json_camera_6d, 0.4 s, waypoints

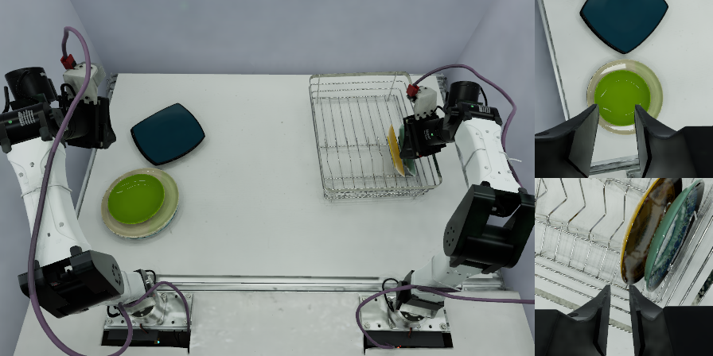R 354 -68 951, -32 1 95, 91 -27 31, 18. L -353 -95 804, 14 -25 96, 98 17 -10, 36. Camera 962, 0 -49 -87
{"right": {"position": [0.354, -0.068, 0.951], "rotation": [-0.260, -0.963, -0.075, 0.911, -0.270, 0.311], "gripper": 0.018}, "left": {"position": [-0.353, -0.095, 0.804], "rotation": [0.134, -0.955, -0.266, 0.981, 0.166, -0.100], "gripper": 0.036}}

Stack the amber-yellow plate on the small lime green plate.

{"right": {"position": [0.344, -0.068, 0.987], "rotation": [-0.244, -0.966, -0.085, 0.919, -0.258, 0.298], "gripper": 0.018}, "left": {"position": [-0.353, -0.095, 0.804], "rotation": [0.134, -0.954, -0.267, 0.981, 0.166, -0.102], "gripper": 0.036}}
